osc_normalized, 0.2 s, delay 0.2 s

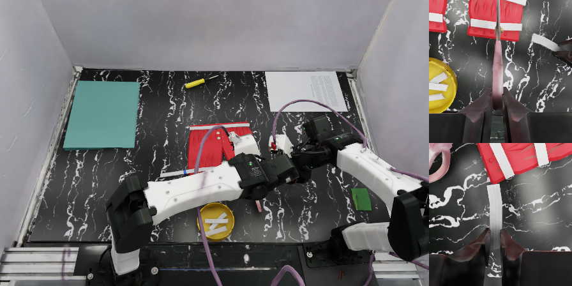R 223 -185 77, 14 56 -81, 93 -35 -8, 12. L 173 -64 151, 58 -11 -81, 12 -97 22, 9. Camera -171 92 945, 52 -7 -85, -10 -100 2

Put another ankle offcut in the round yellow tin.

[-0.103, 0.067, 0.001, -0.032, 0.047, -0.072, 1.00, 0.136, 0.078, 0.072, -0.098, 0.010, 0.077, 1.00]
